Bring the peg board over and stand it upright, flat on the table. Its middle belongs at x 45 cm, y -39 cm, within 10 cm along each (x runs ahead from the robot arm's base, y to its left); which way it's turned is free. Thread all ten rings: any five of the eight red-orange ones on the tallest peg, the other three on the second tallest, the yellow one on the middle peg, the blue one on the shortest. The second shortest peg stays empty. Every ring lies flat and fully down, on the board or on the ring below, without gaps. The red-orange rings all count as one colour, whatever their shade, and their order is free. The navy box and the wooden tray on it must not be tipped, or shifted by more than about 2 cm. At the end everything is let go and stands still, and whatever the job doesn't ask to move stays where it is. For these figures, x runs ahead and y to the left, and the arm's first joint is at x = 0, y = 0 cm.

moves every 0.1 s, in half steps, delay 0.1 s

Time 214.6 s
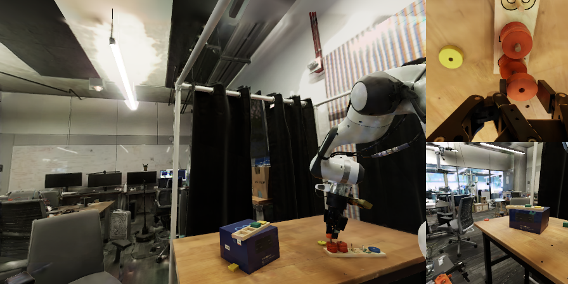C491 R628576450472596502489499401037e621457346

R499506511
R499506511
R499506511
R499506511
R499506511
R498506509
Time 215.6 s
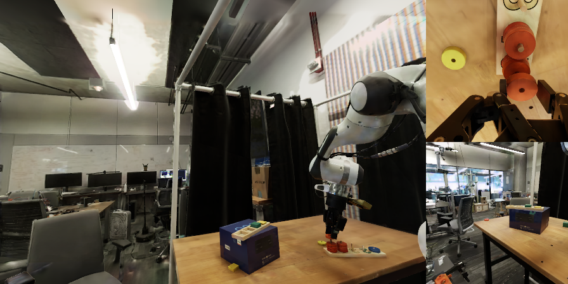C491 R627577451473596504488500401037e621457346

hold
hold
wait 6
R499500502
hold
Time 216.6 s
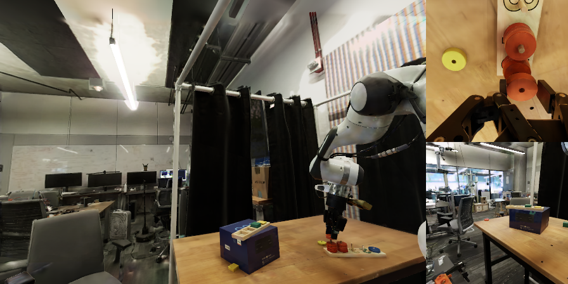C491 R628577451473596504487500401037e621457346

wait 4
R500504500
R499508498
R499508498
R500506500
hold
hold
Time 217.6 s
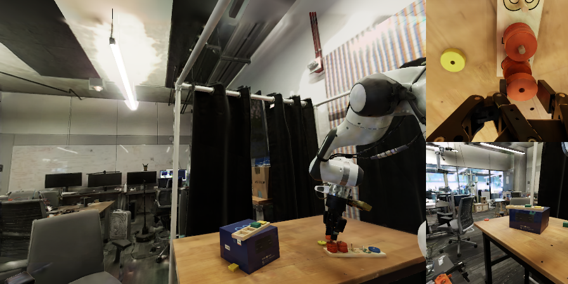C491 R627578451472596503487500401037e621458347

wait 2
R502508501
R502514501
R502518499
R500518500
R499516498
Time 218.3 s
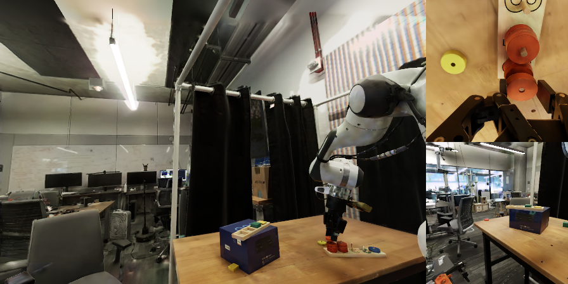C491 R627580451472596503487500401037e621458348

R499512498
R499508498
R501506498
R501504498500498500517
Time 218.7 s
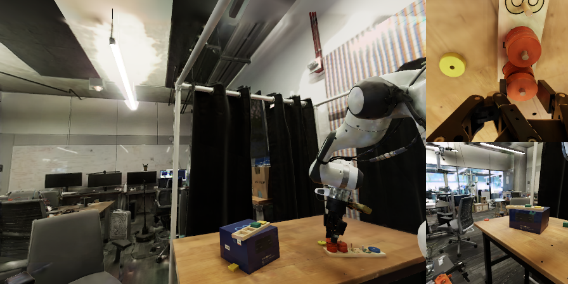C491 R627581451472596503487500401036e621458349

R501502498500498500517
R499502498500498500517
R499502498500498500512
hold
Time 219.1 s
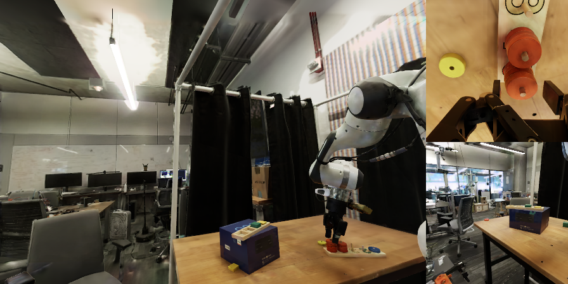C491 R627581451472596503487500401054e621458349

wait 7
R497488497
R494478495
R472466481500500494500
R449452467499500490500
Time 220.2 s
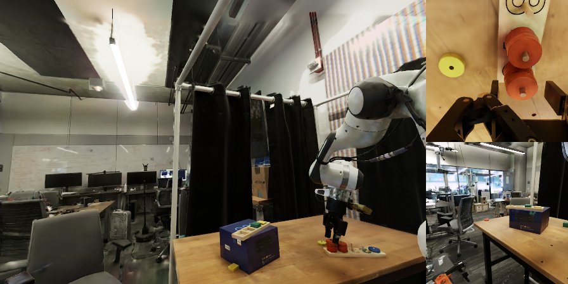C491 R627581451472596503488500401053e621458349

R450456465497500490500
R437462449496502487500
R435472440497504484500
R426480432497504482500
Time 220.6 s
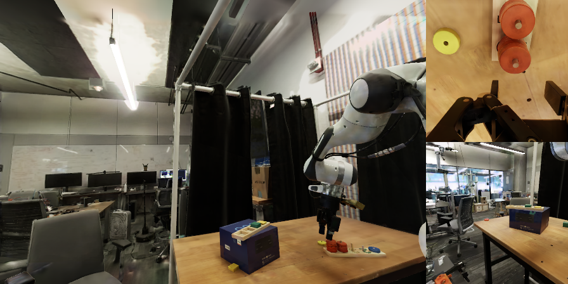C491 R618576448475597502490500401053e618456343

R442484442497504484500
R440484443499504484500
R440482443499506482500
R432482438501506481500
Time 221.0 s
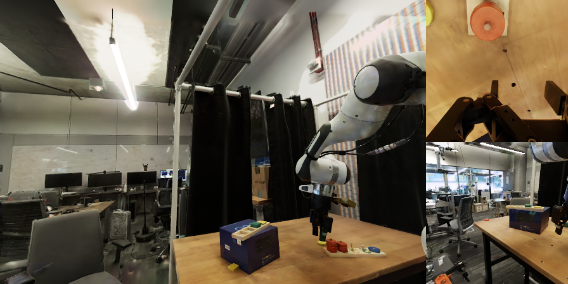C491 R609575442480598501490499401053e616454338

R445484447501506483500
R443484446501504483500
R442484444501504483500
R435482442501506481500
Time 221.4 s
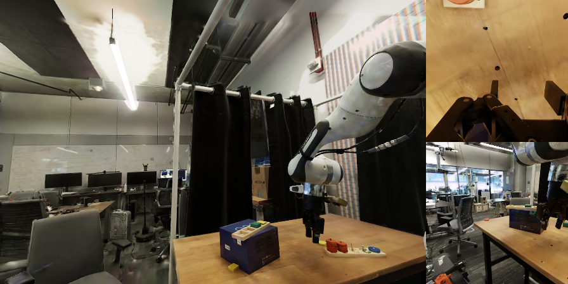C491 R598574436487599500490498401053e614452332

R449484452502506485500
R446482449502506485500
R443482448502504485500
R435482442501504483500
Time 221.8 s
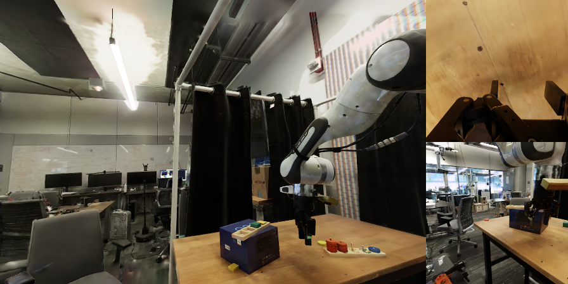C491 R587573429493600499490498401053e612451327

R448484451502504485500
R447482447500504487500
R446482445501506489500
R439480441502506491500
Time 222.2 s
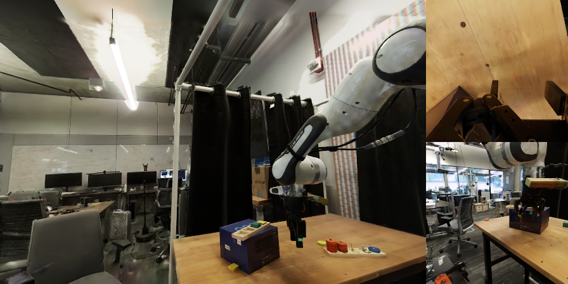C491 R578572424496600499490499400053e610451324

R454482449502506491500
R451482446500504492500
R448480444500504494500
R438480439500506494500
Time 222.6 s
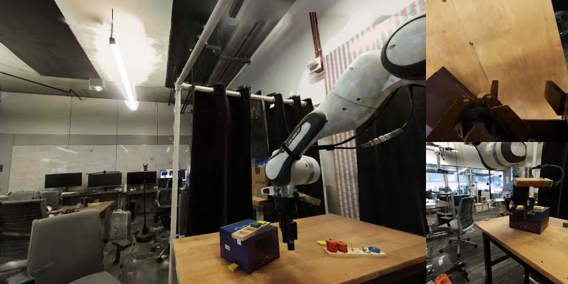C491 R568571419497600500490500400053e609451320

R451482447500506494500
R448480444501506496500
R444480443499506496500
R434480438499506496500
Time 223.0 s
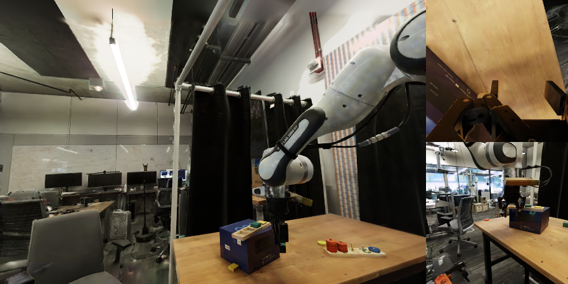C491 R557570412498600500490500400053e608451318

R447482447499506496500
R443480446499506496500
R441478446499508498500
R431478443499508498500
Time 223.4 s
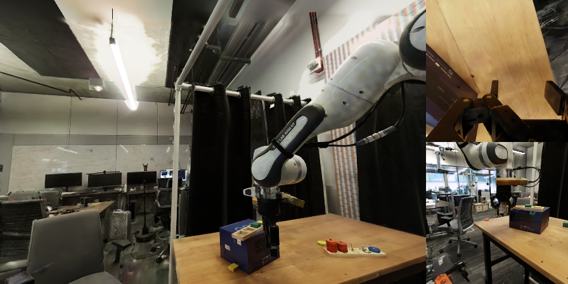C491 R547569405499600500491500400053e607451316

R444478452499506498500
R440476453499506496500
R437476449497506497500
R426476446497508497500
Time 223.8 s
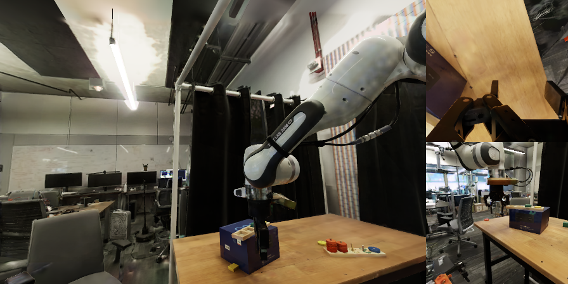C491 R539568400499600501491501400053e607451315

R439480455498506499500
R434486459498506499500
R429490462497506497500
R419494463497508497500
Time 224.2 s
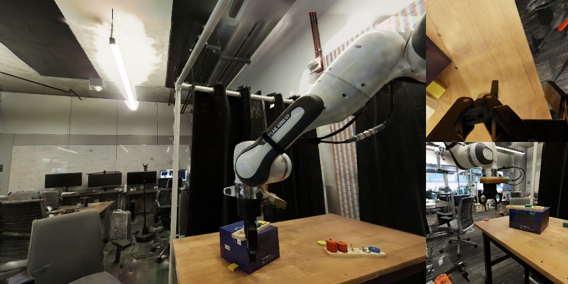C491 R529566394498600501491501400053e605451314

R407504475497506497500
R405512490496506495500
R405520503498506494500
R403528516498506494500
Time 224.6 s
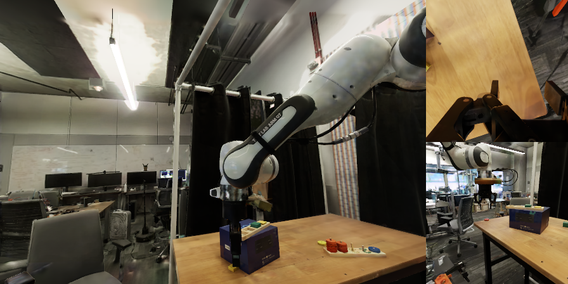C491 R514567389498600501490500401053e601452321

R400532523498506494500
R399534525499506496500
R421528523499504496500
R427526521
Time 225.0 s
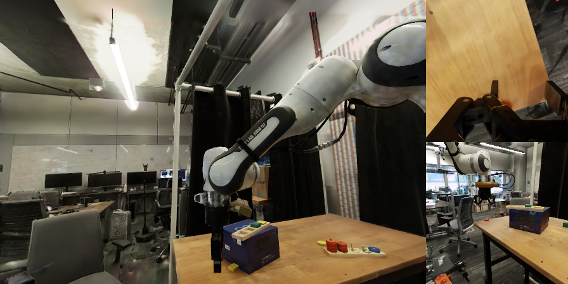C491 R501571391498600499490499401053e595455333

R435522521501506496500
R439518520503506495500
R447516518503506495500
R456514515503504495500
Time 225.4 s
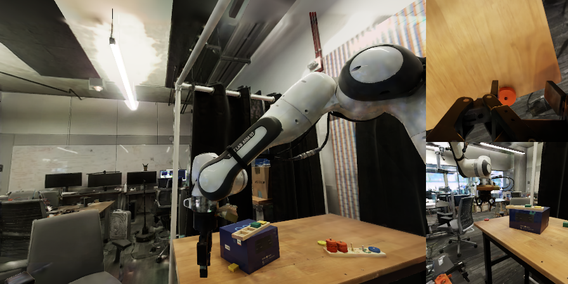C491 R493574393497600499490498401053e591459341

R467510514502504493500
R475508514504506493500
R481506514504506493500
R485506513504506493500
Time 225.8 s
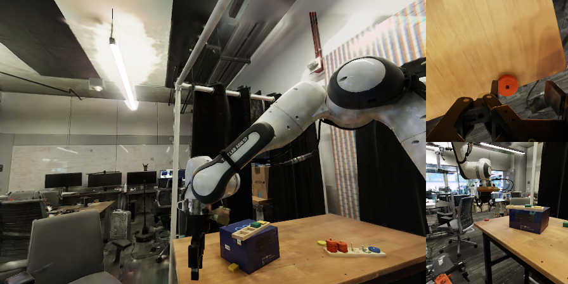C491 R488576394496600498490498401053e587462345

R487506512504506491500
R489506514504506491500
R491504513504504491500
R497502511506504492500
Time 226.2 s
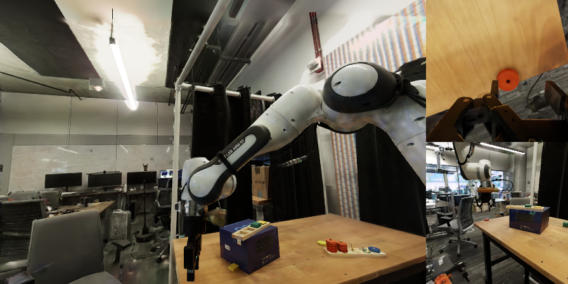C491 R485577394496600497490497401053e586463347

R503502510506504492500
R507500508506506492500
R507500508506506492500
R507498508506506492500
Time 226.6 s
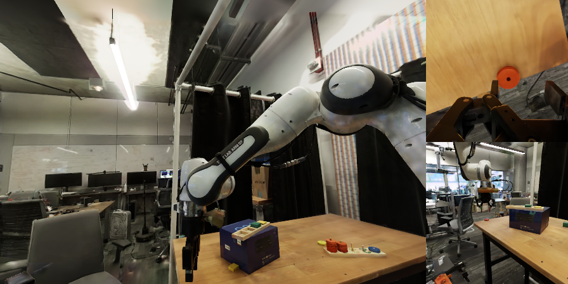C491 R484577395497600498489498401053e585464348

R506498507504504493500
R503498503503502495500
hold
hold
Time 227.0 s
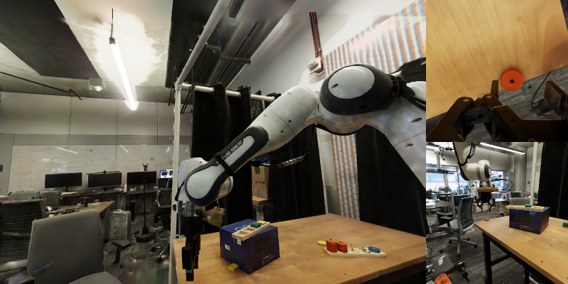C491 R484577395500600500488500401053e584464347

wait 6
R494510502
R487520504
R479540506
R473552506
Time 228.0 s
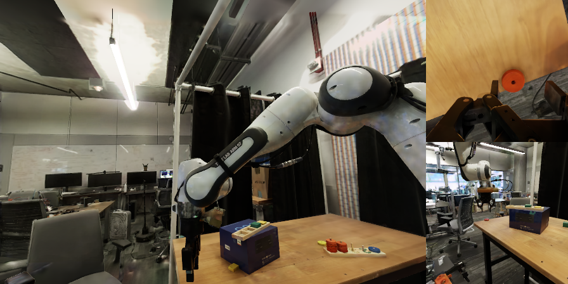C491 R484578396501600500488500401053e583465348

R473548508
R475546507
R479540508
R481536508
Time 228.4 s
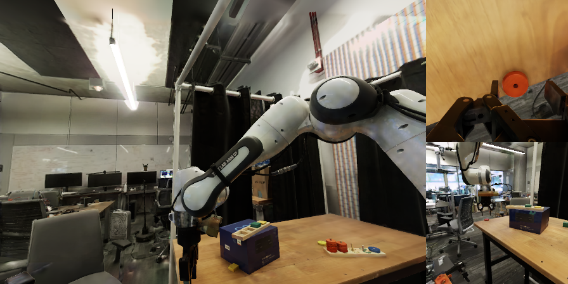C491 R483585396502600499488499401053e580468352

R485526504
R487522504
R487520504
R488520503
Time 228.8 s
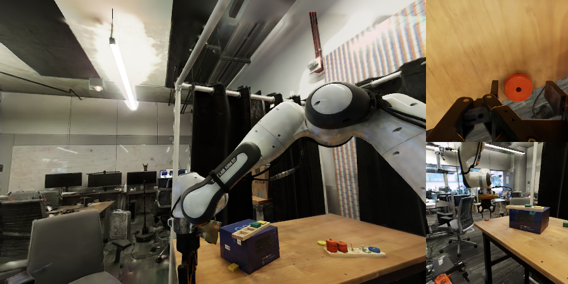C491 R482590396502600499488499401053e578470354

R488518503
R490516503
R491516505
R491512505
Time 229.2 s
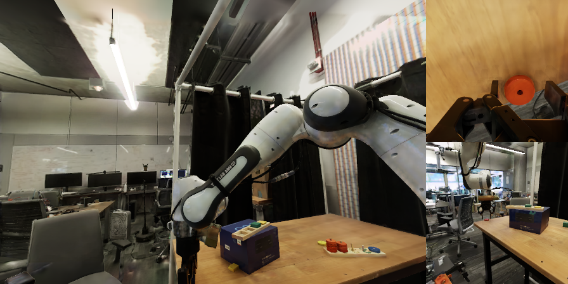C491 R482592396502600499488499401053e578471354

R490510503
R490506503
R490504503
R490502503
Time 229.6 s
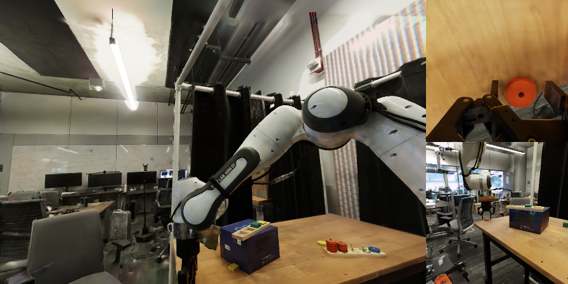C491 R482593396502600499488499401053e577472355

R490502503
R494502502
R498504501
hold
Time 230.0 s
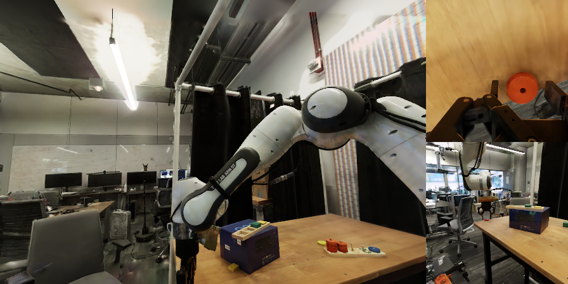C491 R480593397500600500488500401053e577472355

R503502497
R503500497
R503500497
R504498499
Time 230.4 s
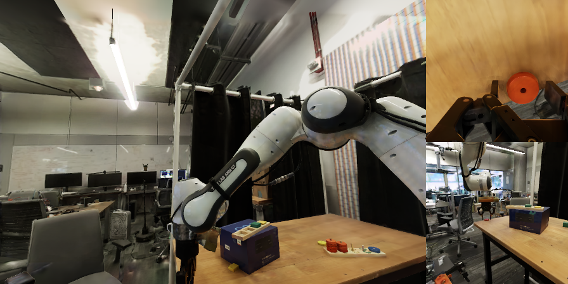C491 R480594397500600500488500401053e577472355

hold
R502498499
R502496499
R502496499
R502496499
R502496499
R502496499
R502496499
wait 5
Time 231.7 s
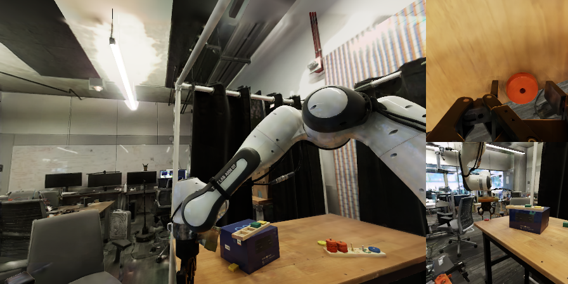C491 R480593396500600500488500401053e577472354

hold
R500502500500500500460
R500500500500500500460
R500500500500500500460
R500500500500500500460
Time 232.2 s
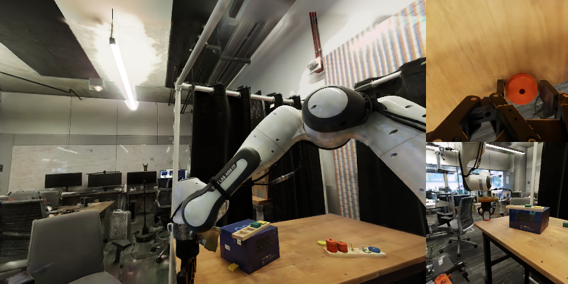C491 R480593396500600500488500401036e577472354

R500500500500500500464
R500502500500500500464
R500500500500500500464
hold
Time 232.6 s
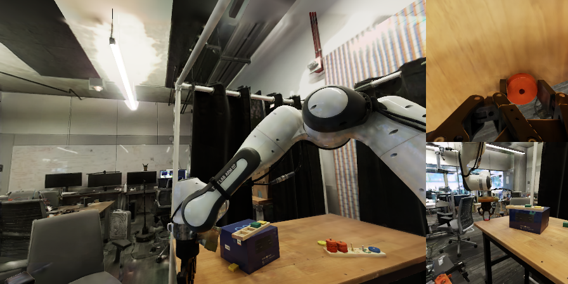C491 R480593396500600500488500401036e578471354

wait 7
R500488500
R501474502
R521454500
R541438498
R573444493
R597456489495500497490
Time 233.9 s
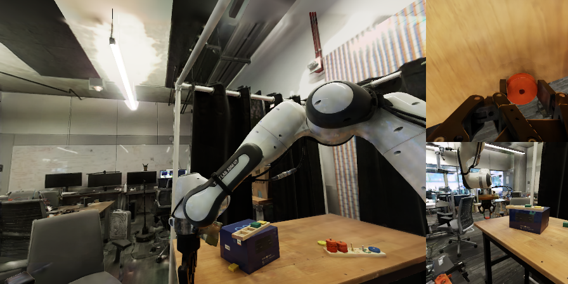C491 R483587398499600503487502401036e581468351

R610470485493498498490
R585482484493496498490
R581486485494496500490
R578488483497494503490
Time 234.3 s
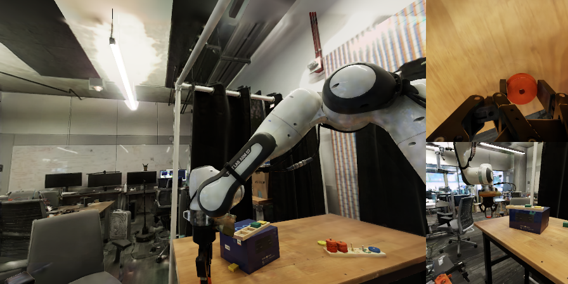C491 R497584398502600502485502401036e588462346

R587488485495494504490
R573488487497494505490
R578486488497494505490
R580484487497494505490
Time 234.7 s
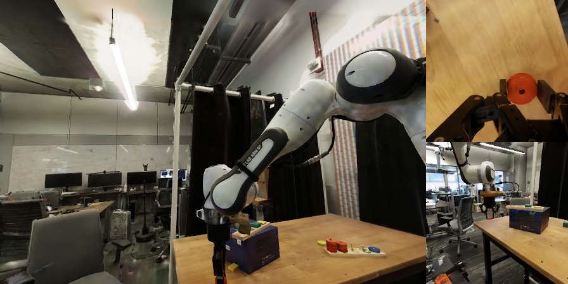C491 R509584398502600501485501401036e593458340

R588484487497494505490
R571484488499494504490
R574484489501494504490
R576484490499494504490
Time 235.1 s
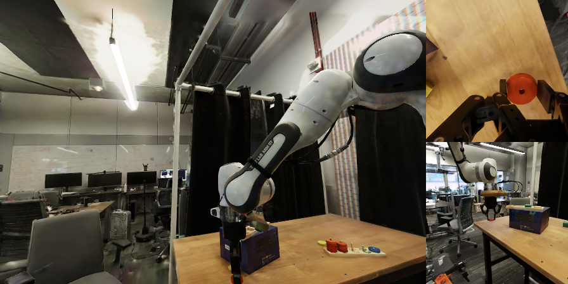C491 R521583397502600500485500401036e598454332

R587484491499494504490
R572484496499494504490
R574484497501494504490
R576484495501494504490
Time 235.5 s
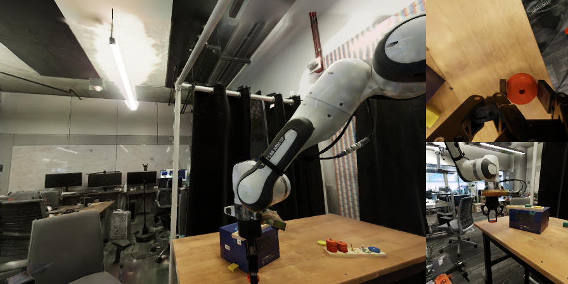C491 R532582396502600500485500401036e602452325

R584484494501494504490
R566484498500494506490
R570484498502494506490
R572484498502494506490
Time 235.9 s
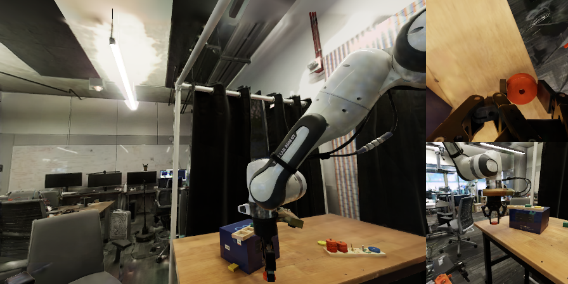C491 R546581396502600500485500401036e606451317

R583484499501494504490
R565484500501494504490
R565484510500494506490
R568484518500494506490
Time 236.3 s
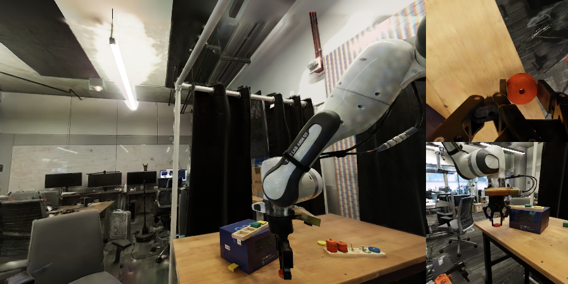C491 R557580396502600500485501401036e609451311

R577484528499494504490
R556486521499494504490
R551486533499494502490
R552484543499492502490
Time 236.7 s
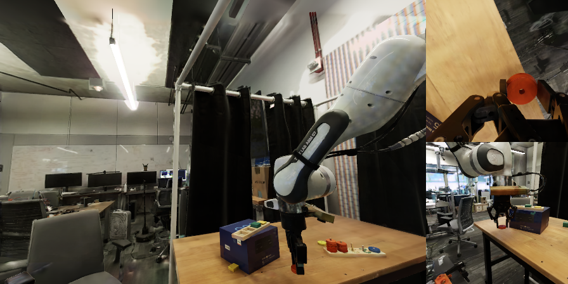C491 R567579399501600501484501401036e611451308

R560484557499492502490
R552486551498492501490
R553486560498492501490
R552486564498492501490
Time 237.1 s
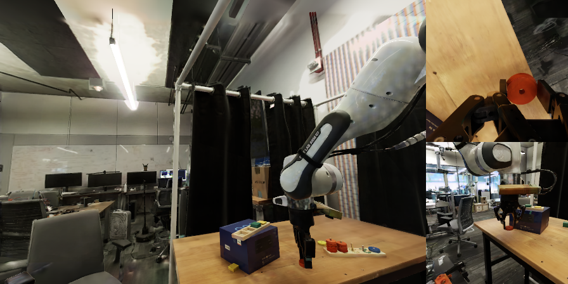C491 R578578405500600502484501401036e612451309

R559488573496492499490
R548492563496492499490
R551494567494492500490
R554494570494492500490
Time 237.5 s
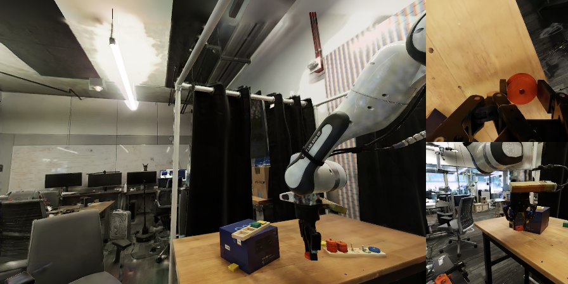C491 R585576412500600503484503401036e613450312

R564492575494492500490
R552494564494492500490
R554494565494492500490
R557494569493492498490
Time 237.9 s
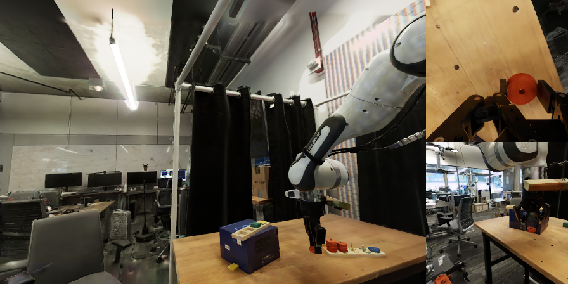C491 R595575421499600503484503401036e613450318

R564494575493490498490
R554496563491492498490
R555496567492492500490
R558498571492492500490
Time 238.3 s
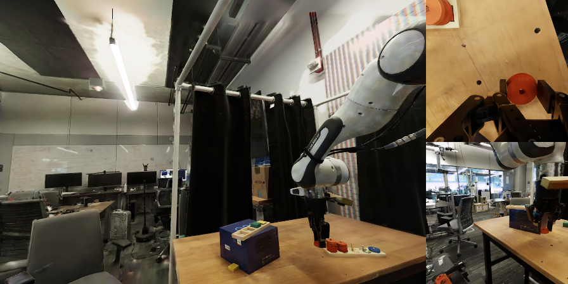C491 R604574429500600503484503401036e614451323

R566496577494492500490
R556498565494492500490
R559500566494492500490
R557500567494490500490
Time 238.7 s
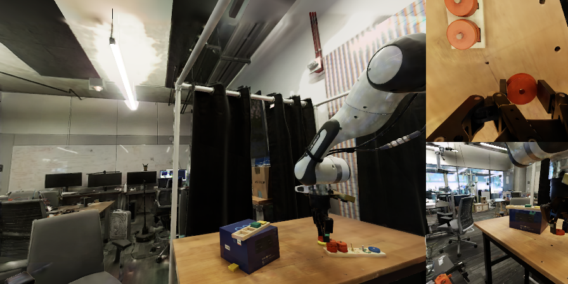C491 R612573436500600503484503401036e615452329

R559500568494490500490
R554500563492492500490
R547506555492492500490
R537512548492492500490
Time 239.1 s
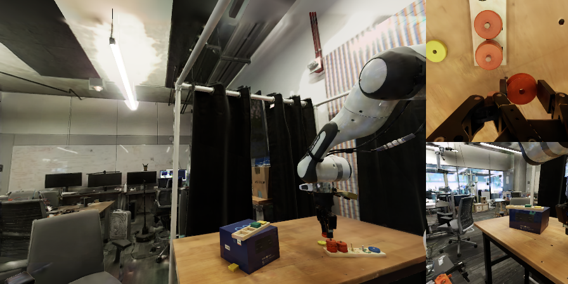C491 R620572443500600503484503401036e616453335

R531514541494492500490
R525514535494492500490
R521512529494492502490
R519510528494492502490
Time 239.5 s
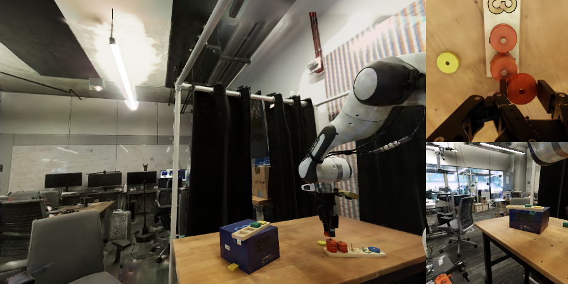C491 R625573447501600502484502401036e617454339

R514508525494492502490
R512512521494492502490
R512516519494492502490
R511518518494492502490
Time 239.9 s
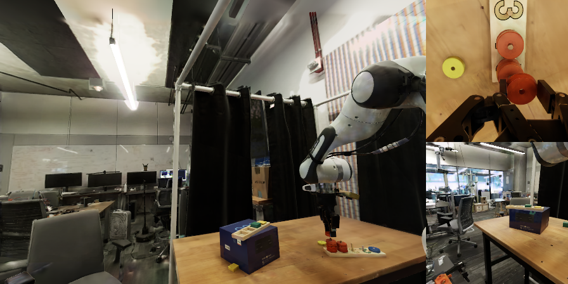C491 R627574449501600502484502401036e617455341

R509514516494492502490
R505512517494492502490
R503508516496492501490
R503506516496492501490
